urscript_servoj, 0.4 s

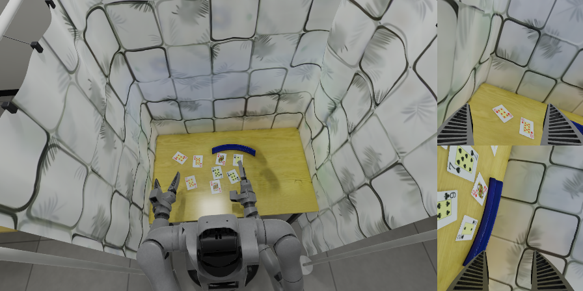R joints -115 -10 -17 -122 -106 -19 -3, 446 -151 129, 99 5 -12, 11 26 96, 75. L joints 141 -18 -9 -168 -16 30 -12, 359 256 246, 94 0 -34, 11 -94 31, 119. Camera -147 -12 1447, 49 -1 -87, -6 -100 -3
servoj([-2.0137, -0.1821, -0.2998, -2.1207, -1.8451, -0.3336, -0.0581]) # right
rq_move(95) # right
servoj([2.4656, -0.3100, -0.1489, -2.9316, -0.2795, 0.5215, -0.2143]) # left
rq_move(2) # left

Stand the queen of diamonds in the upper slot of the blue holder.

servoj([-1.7756, -0.1345, -0.4623, -2.0934, -2.4423, -0.1706, 0.5703]) # right
rq_move(111) # right
